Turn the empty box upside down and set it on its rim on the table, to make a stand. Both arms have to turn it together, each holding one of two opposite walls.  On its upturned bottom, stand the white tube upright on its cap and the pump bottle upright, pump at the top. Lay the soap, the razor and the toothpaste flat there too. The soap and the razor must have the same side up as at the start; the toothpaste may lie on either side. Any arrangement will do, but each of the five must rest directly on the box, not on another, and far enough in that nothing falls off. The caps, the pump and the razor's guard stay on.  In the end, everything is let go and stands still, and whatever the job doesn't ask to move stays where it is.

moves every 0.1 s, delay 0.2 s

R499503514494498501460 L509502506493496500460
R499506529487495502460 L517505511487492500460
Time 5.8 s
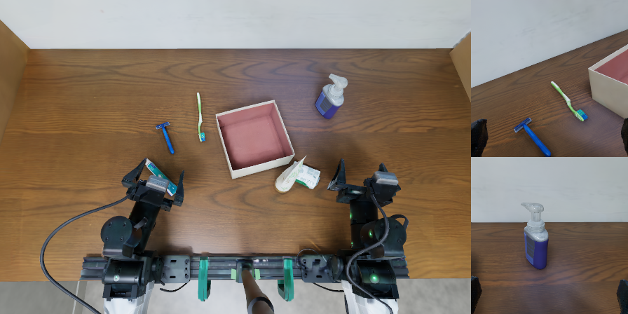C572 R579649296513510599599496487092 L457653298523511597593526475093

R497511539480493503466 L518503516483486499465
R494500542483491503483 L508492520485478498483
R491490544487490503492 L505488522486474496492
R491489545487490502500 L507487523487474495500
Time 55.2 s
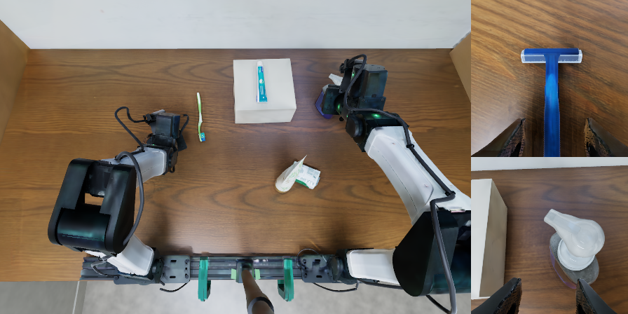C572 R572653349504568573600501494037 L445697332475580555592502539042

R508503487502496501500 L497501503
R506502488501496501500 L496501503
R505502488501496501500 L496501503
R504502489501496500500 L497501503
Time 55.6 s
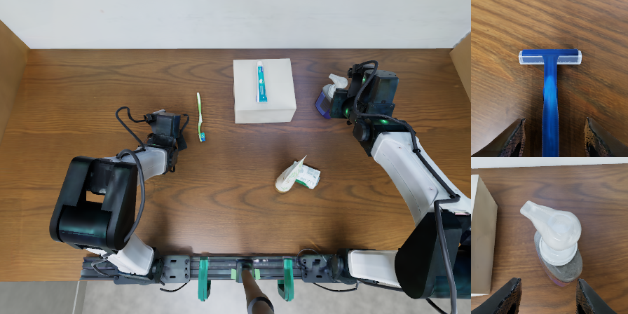C572 R577655348504567574600501494037 L445698332475580555592502539042

R504503489501496500500 L497502503
R503502489501496500500 L497501503
R501501490501497500500 L497501502
R499500491501497500500 L497500502
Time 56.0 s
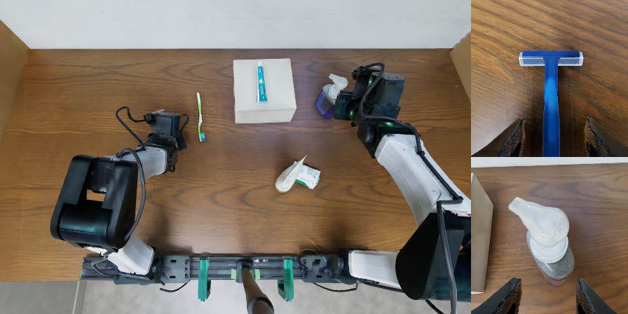C572 R579655347503567574600501495037 L445698332475580555592502539042

R498500491501497500500 L498500502
R498500491501497501500
R498501491501497501500
R498501491501497501500
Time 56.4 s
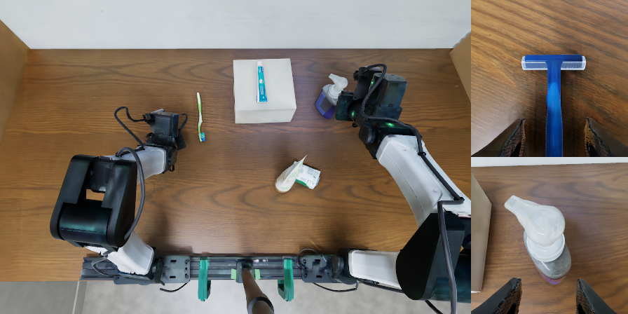C572 R580655347503567574600501495037 L444698333475579555592502539042

R497500494
R498500497
R499501498
hold
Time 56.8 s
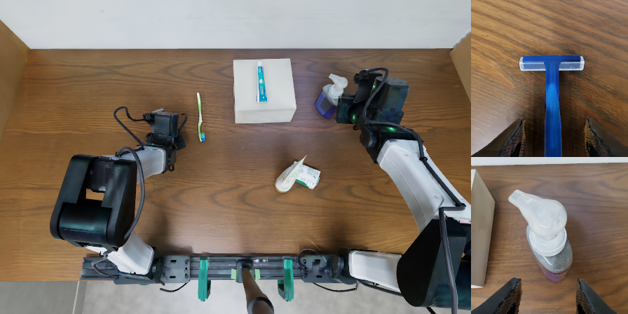C572 R580655345501566575600502497037 L444698333475580555592502538042

hold
hold
hold
L499500499500500500460
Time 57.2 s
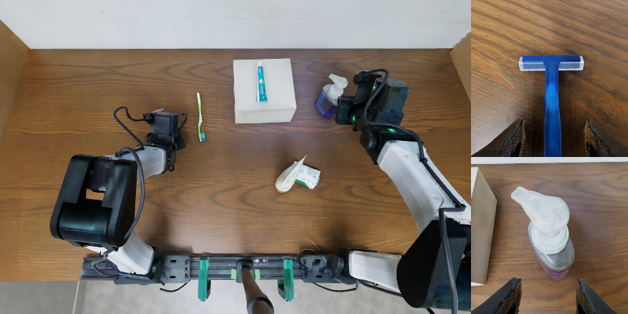C572 R579655345500566575600502498037 L444698333476580555592502538042

L499501499500500500460
L499501499500500500484
L500501498500500500492
L500501498499500500492
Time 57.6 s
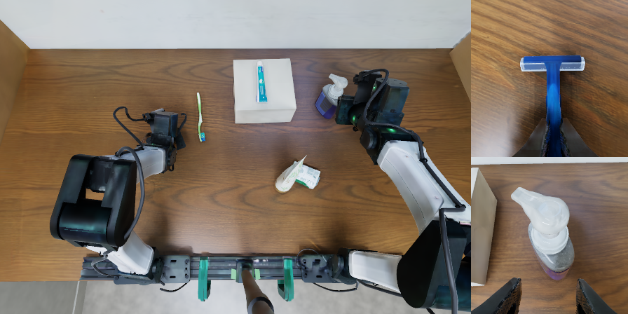C572 R579655345500566575600502498037 L444698333475579556592501539010

L500502498499500500492
L500492498
L500481498
L512464510500502500491
L524449523503504499491
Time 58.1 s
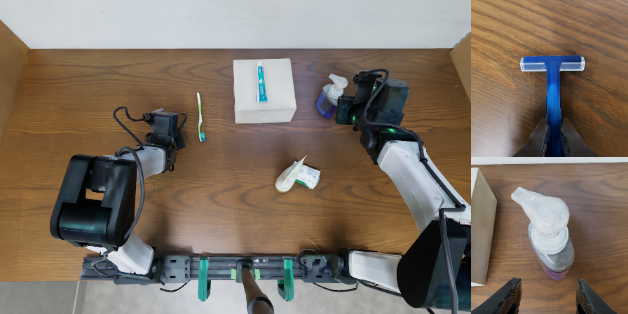C572 R579655345500566575600502498037 L444698333475580554592502539010

L531446538507505499491
L536452540509506499491
L534463536507506499491
L523478524503503499491
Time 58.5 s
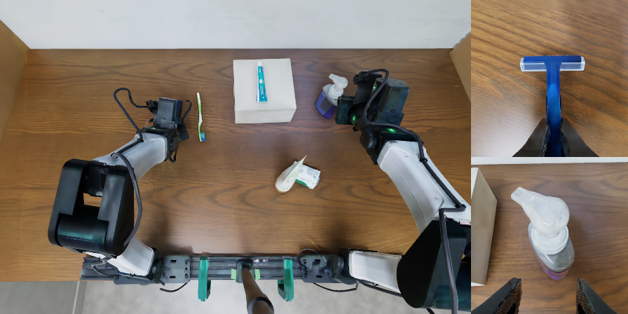C572 R579655345500566575600502498037 L450688338478582553594503534010

L524485521501503500491
L528486522500504500491
L535481528502505500491
L527483522503503499491
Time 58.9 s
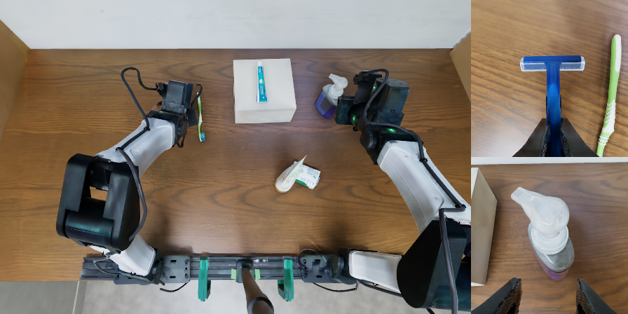C572 R579655345500566575600502498037 L457682347481580556596502529010

L528483519502503499491
L531484517501504500491
L539481521502505499491
L531484515502503499491
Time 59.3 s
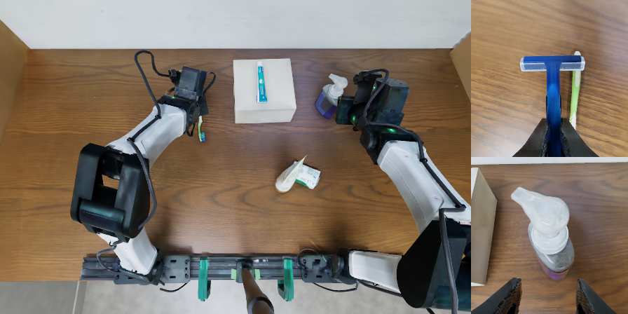C572 R579655345500566575600502498037 L466678354484580558597502524010

L531484512502503499491
L534484511501503500491
L542481512501504500491
L533484510502503500491
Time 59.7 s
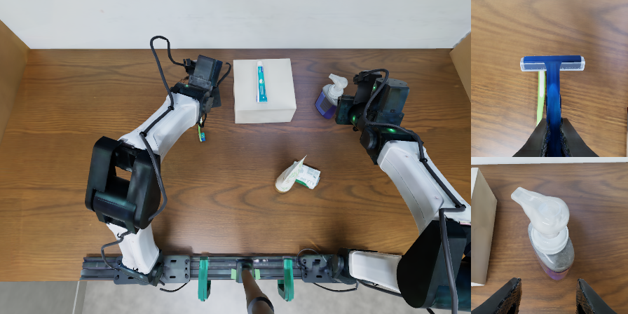C572 R579655345500566575600502498037 L476674359488580559598502518010

L532484508503502499491
L533484506502502500491
L539483506502503500491
L533485504
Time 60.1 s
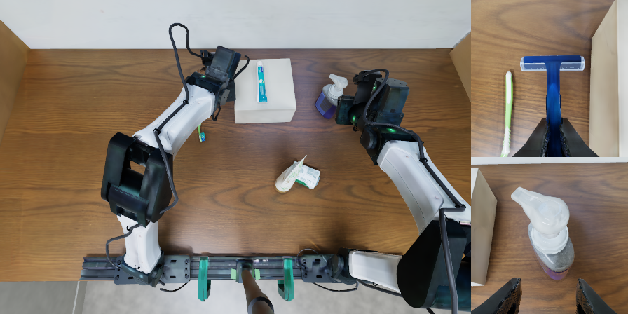C572 R579655345500566575600502498037 L487670362492580559599501511010

L527488504502501500491
L522491504
L521492504501500500491
L520493502
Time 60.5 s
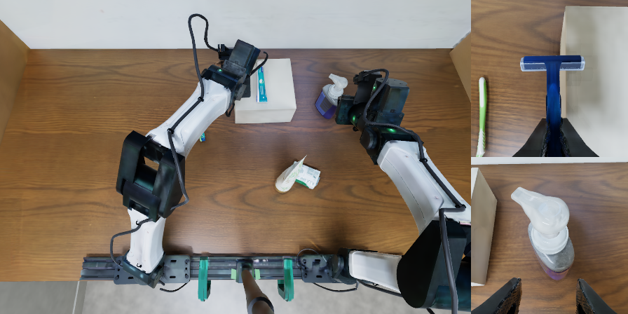C572 R579655345500566575600502498037 L498666363495580560600501506010

L517493502
L515493502502499500491
L513494501
L512494501502499500491
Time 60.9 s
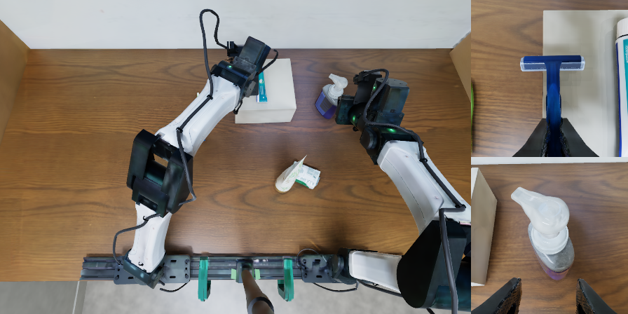C572 R579655345500566575600502498037 L503665364496580559600501505010

L512494501
L512494501501500500491
L509495500
L506496500
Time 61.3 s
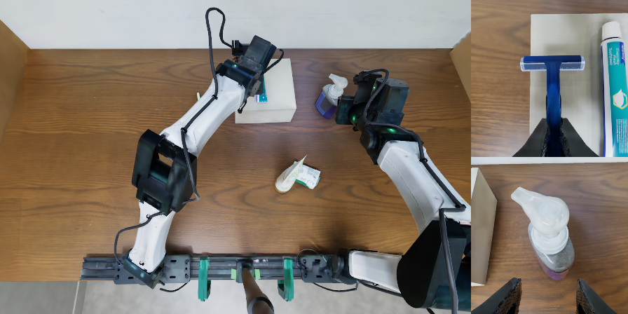C572 R579655345500566575600502498037 L506665364497580560600501504010

L505496500
L505497499
L505497499
L504497499
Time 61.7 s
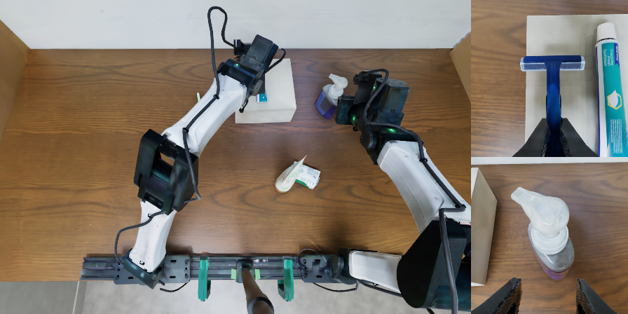C572 R579655345500566575600502498037 L507664364497580560600501503010

L501498500
hold
hold
hold
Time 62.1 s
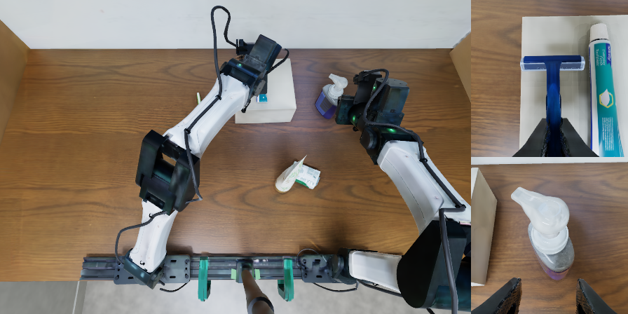C572 R579655345500566575600502498037 L509664364497580560600501503010

hold
hold
R500506509500500500538 L497506499
R500513518500499500538 L494511497500499500491
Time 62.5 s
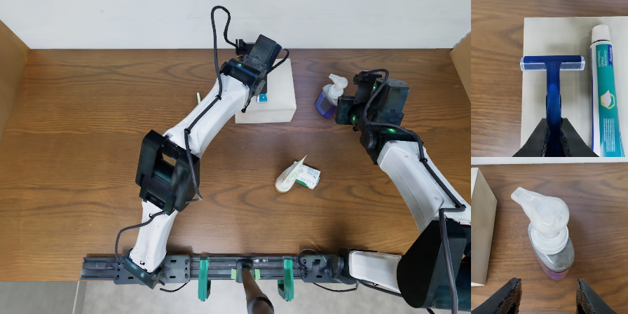C572 R579655345500566575600502498037 L508664364497579561600501504010

R500522525499499500518 L493516496
R499528529497499500500 L492518495
R499522531 L494513497
R498514531 L495510498
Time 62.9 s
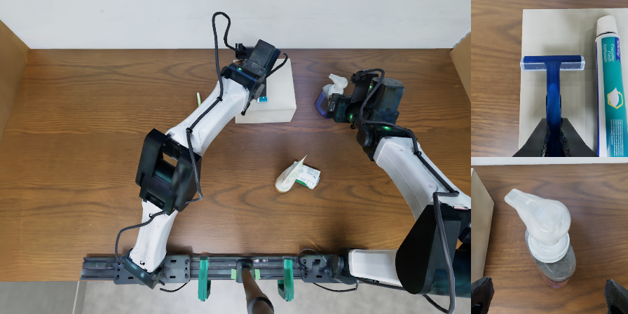C572 R580660348500566575600502498075 L508668364497580560600501504010

R497510526 L495509497
R496509523 L495507497
R497508521 L495506497
R497508520 L495506497
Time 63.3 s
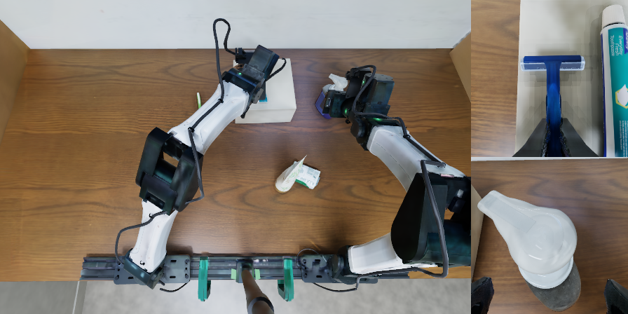C572 R580666355500566575600502498075 L508671364497579561600501504010

R497507518 L496505497
R497506517 L496505498
R496505516 L495505497
R496504513 L497507500
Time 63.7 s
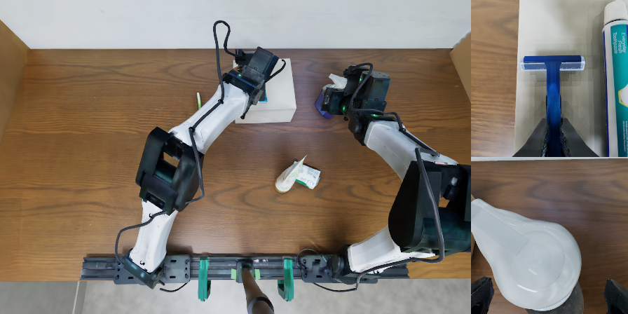C572 R580668358500566575600502498075 L508672364497579561600501504010

R496503511 L498508502
R496501510 L498507503
R496501510 L499506503
R496501510 L499501503
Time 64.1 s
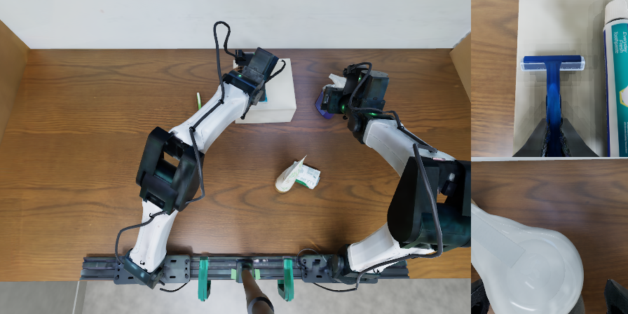C572 R580669360500566575600502498075 L508673364497580561600501504010

R496502507 L499497503
R497501504 L499496503
R498500503 L499497503
L500497502
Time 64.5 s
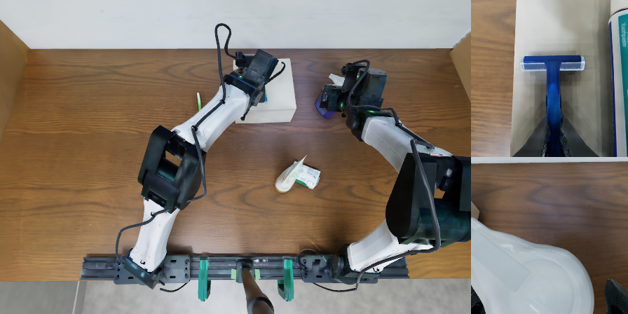C572 R580669362500566575600502498075 L508675364496580560600502504010

L500497502
L500497501
L500498501
L500498501
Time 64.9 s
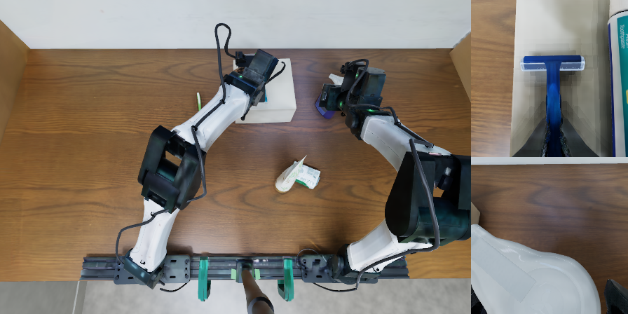C572 R579669362500566575600502499075 L508675364496580560600501504010

hold
hold
R500500500500499500460 L500499500501500500515
R500500499500499500460 L500499500501500500515
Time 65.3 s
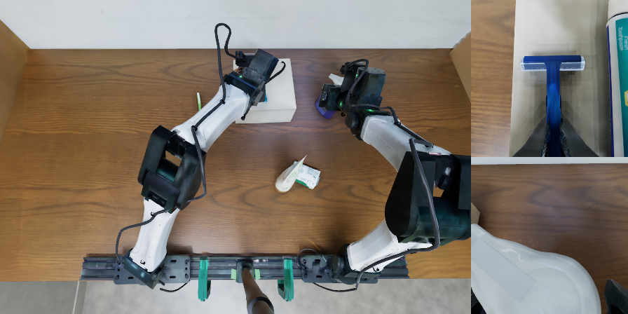C572 R579669362500566575600502499075 L508674364496580560600501504010

R500500499500499500481 L499500499500500500512
R500501499500500500493 L499500498
R500501499500500500493 L499500498
R500501499500500500493 L499500498
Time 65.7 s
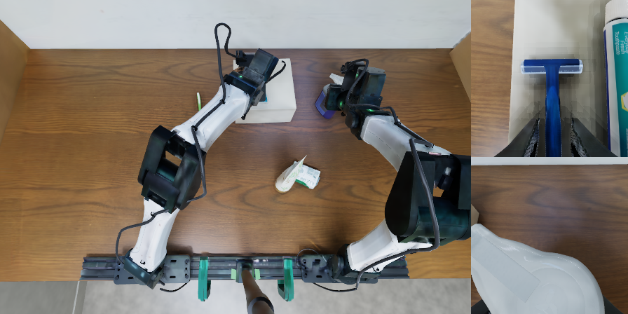C572 R580669362501566575600501498042 L508674365497579561600500504024

R500491499 L499496499
R500481499 L500492500
R500467499 L501485501
R500453500 L503477504
R498441503505499500490 L503469504
R497428508509499500490 L502465503
R494422514512499500490 L505466490504503499500
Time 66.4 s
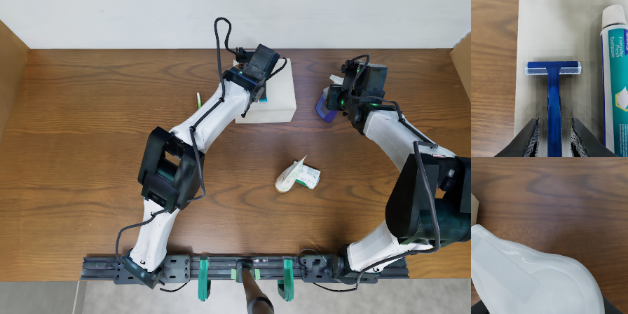C572 R579668360500573569600501498042 L508670365496580560600501504024

R490423515513498500490 L508469478507506499500
R488431513512498500504 L506473468507508500500
R486439510510499500500 L509474460508511501500
R485442510510500500490 L510480456509513501500
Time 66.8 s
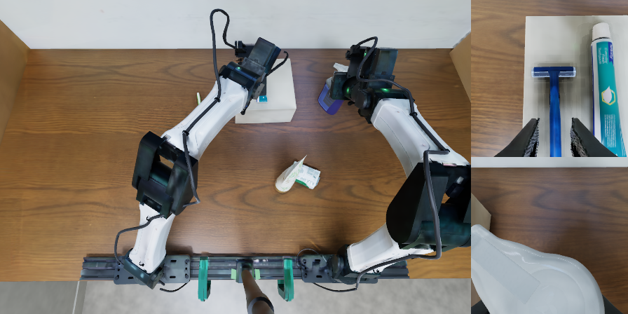C572 R578657362499572569600501500042 L508663362498578562600500503024

R484442512510500500490 L508489453509513502500
R490449510510501500490 L504495466506510503500
R490455511509501500504 L504496466506510503500
R488461511507502500500 L504496463507511501500
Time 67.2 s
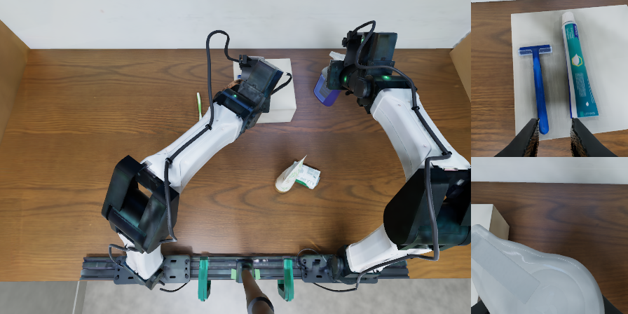C572 R572648365497571570600502502042 L512657350507571570600498492024

R483461513507501499490 L506495454508513501500
R487468512506501500490 L506493465506510501500
R488473512505502500490 L505494466506510501500
R488475513504502500504 L505497463508511501500
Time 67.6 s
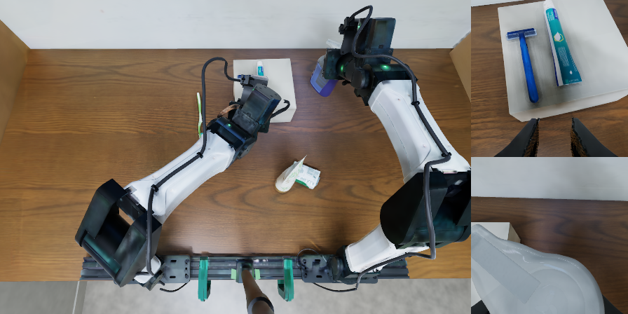C572 R567641368496569572600502503042 L513656339515565574598499482024

R484472515505502500500 L506499454508513501500
R487472511506502500490 L505498466506510501500
R487472511506502500490 L504497467506510501500
R486473512505502500490 L504499464508511500500
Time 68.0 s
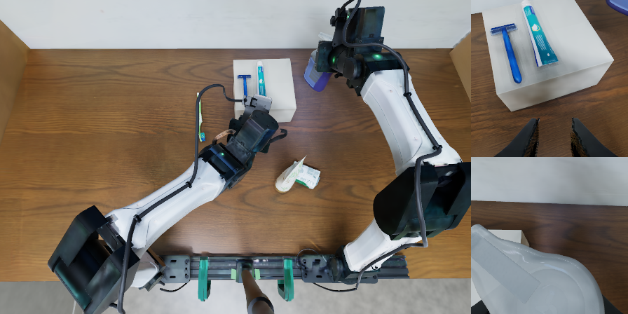C572 R562638371496570572600502504042 L516654327524558578596499471024

R483474515505502500490 L506499455509513500500
R487476512506502500504 L504499467506510501500
R487477511506502500500 L503500467506509500500
R486477512505502500490 L504500463507510499500
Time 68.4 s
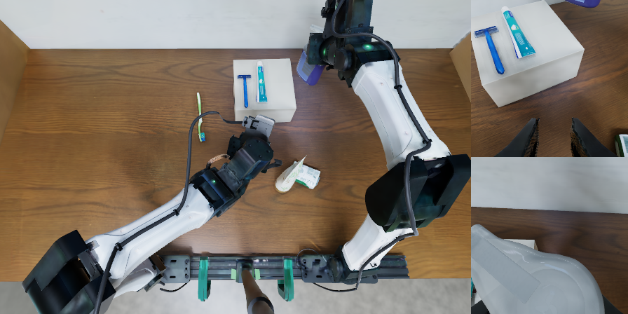C572 R556636374495569572600502505042 L518653316535551579592499461024

R482476515505502500490 L505501454508512499500
R486478512505502500490 L503500468506509500500
R486479511506502501490 L502501469506509500500
R486480512505503500504 L503501465506509499500
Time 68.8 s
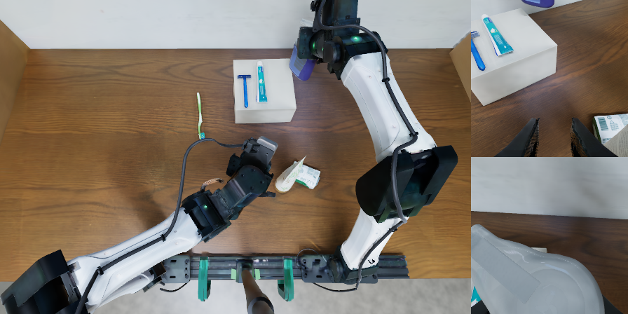C572 R550635378495569572600501505042 L520651305545543578587498451024

R485480513505503500500 L505502460507511499500
R487480511506502500490 L503501468506509499500
R489482509506502501490 L503504475505507500500
R493482508505503501490 L504505478504505500500
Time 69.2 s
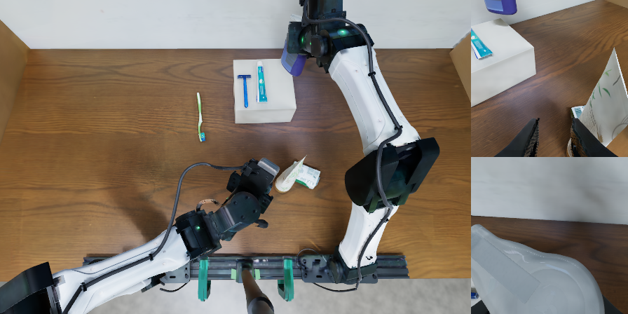C572 R544635381495569572600501506042 L522650294554536576582498442024

R494482508505503500504 L505505480504505501500
R494483507505502500500 L503505483503504501500
R495483506505502500490 L502504486503503501500
R497483505505502500490 L502504488502503501500
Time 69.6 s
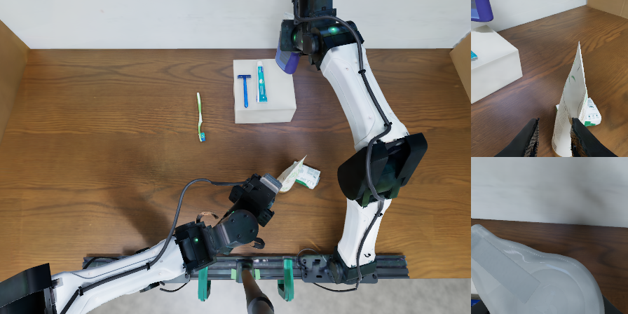C572 R541635383495569572600502506042 L525650288560531574578499438024

R498482504505502500490 L501505489502503501500
R497481504505502500490 L501505489502503501500
R497481504505502501504 L502505488502503501500
R497481504505502501500 L501504490502503501500
